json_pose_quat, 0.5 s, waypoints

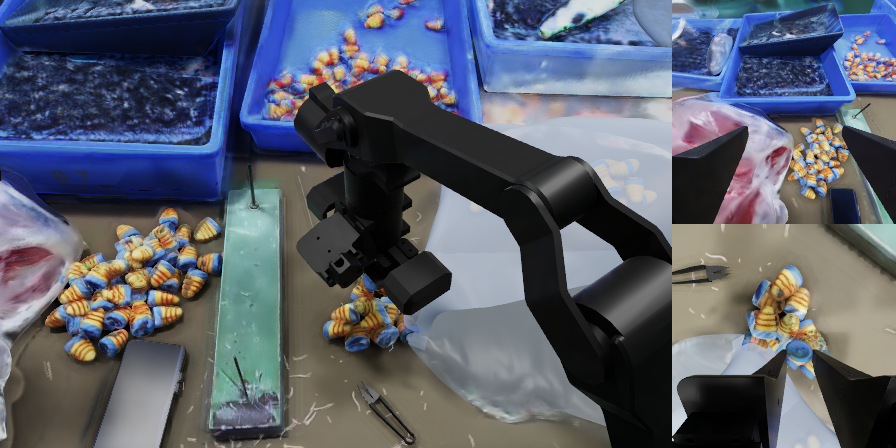R 358 -88 64, -3 -5 -100, 83 56 -5, 20. L 352 301 291, 77 -2 -64, -4 -100 -1, 86. Camera -7 -40 632, 61 0 -79, -1 -100 0
{"right": {"position": [0.358, -0.088, 0.064], "rotation": [0.000, 0.469, 0.883, -0.031], "gripper": 0.020}, "left": {"position": [0.352, 0.301, 0.291], "rotation": [0.003, 0.906, -0.022, 0.422], "gripper": 0.086}}

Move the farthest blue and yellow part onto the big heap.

{"right": {"position": [0.358, -0.045, 0.116], "rotation": [-0.035, 0.557, 0.829, 0.037], "gripper": 0.013}, "left": {"position": [0.352, 0.301, 0.290], "rotation": [0.002, 0.906, -0.021, 0.422]}}
